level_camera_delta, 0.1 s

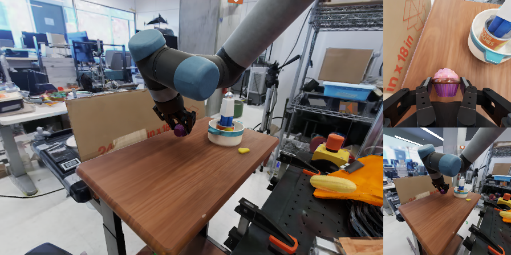R -22 229 560, 25 83 50, 88 2 -47, 48. Camera 282, 2 38 93, 100 -7 0

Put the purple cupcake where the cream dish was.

R500515496526495486460
